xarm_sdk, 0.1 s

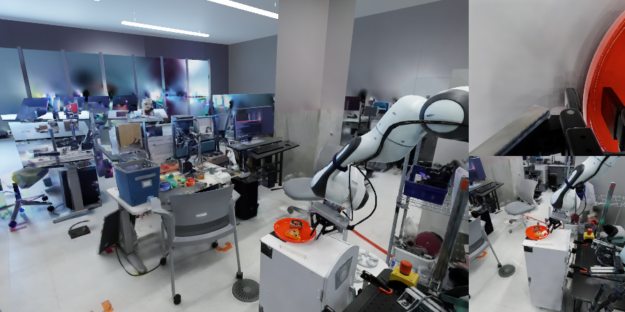R 553 -60 23, 33 13 -94, 88 33 35, 23. Camera -1 772 626, 77 -57 -27, -60 -80 0
arm.set_servo_cartesian([553.2, -59.6, 23.0, 159.4, -0.4, 110.6])
arm.set_gripper_position(218)

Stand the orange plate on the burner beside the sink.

arm.set_servo_cartesian([554.5, -61.2, 21.9, 159.4, 0.0, 110.5])
arm.set_gripper_position(225)
